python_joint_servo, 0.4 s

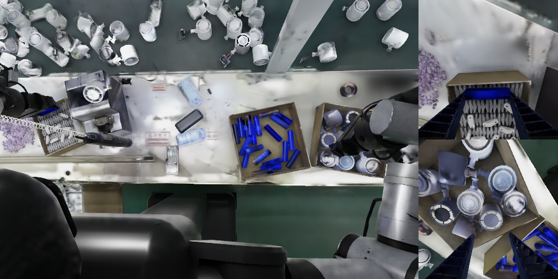R joints 4 -58 -16 -89 -61 88 27, 229 -529 114, -2 -3 -100, -78 63 0, 59. L joints -22 69 -36 -93 60 64 42, 336 405 64, 16 7 -99, 36 -93 0, 68. Camera 154 -198 855, 10 6 -99, 0 -100 -6
right.servo_j([0.070, -1.007, -0.288, -1.550, -1.056, 1.540, 0.470])
right.gripper.move(0.059)
left.servo_j([-0.389, 1.199, -0.636, -1.628, 1.040, 1.111, 0.727])
left.gripper.move(0.068)

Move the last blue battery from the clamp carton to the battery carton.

left.servo_j([-0.411, 1.258, -0.608, -1.757, 1.068, 1.199, 0.644])
left.gripper.move(0.027)
